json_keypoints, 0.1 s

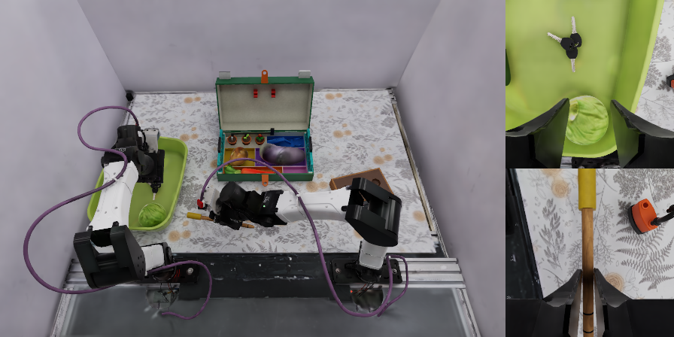R 137 132 90, 17 72 -68, 98 -18 6, 11. L 256 350 142, 45 5 -89, 0 -100 -6, 45. Camera -209 11 972, 51 3 -86, 1 -100 -3
{"right": {"points": [116.8, 46.1, 171.5, 122.0, 135.0, 89.6, 152.7, 129.3, 91.4]}, "left": {"points": [201.1, 343.8, 249.0, 255.6, 317.7, 140.3, 255.6, 382.9, 144.3]}}

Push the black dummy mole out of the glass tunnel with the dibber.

{"right": {"points": [135.0, 13.2, 193.4, 143.8, 97.9, 108.2, 163.5, 96.0, 110.7]}, "left": {"points": [185.7, 330.5, 248.0, 243.1, 304.6, 140.7, 249.1, 369.4, 148.3]}}
